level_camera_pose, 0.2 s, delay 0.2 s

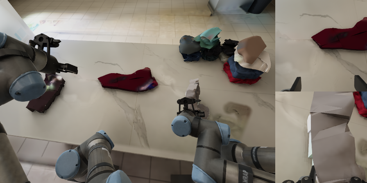R 295 709 311, 49 71 51, 87 -46 -19, 45. L -353 450 416, 7 88 48, 99 -1 -13, 87. Camera 875, -3 84 54, 100 4 0
R574677328549571551587454481045 L412612354507588548599499487087

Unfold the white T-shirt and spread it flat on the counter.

R567683327558563552579443480007
